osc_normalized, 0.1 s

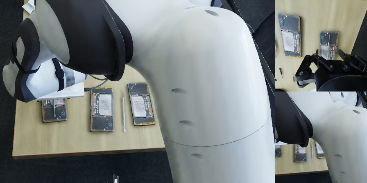R 484 265 12, 0 0 -100, -12 99 0, 84. Camera -32 211 850, 53 -21 -82, -9 -98 19

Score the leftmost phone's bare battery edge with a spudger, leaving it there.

[0.000, 0.001, -0.004, 0.000, 0.000, 0.000, -0.88]
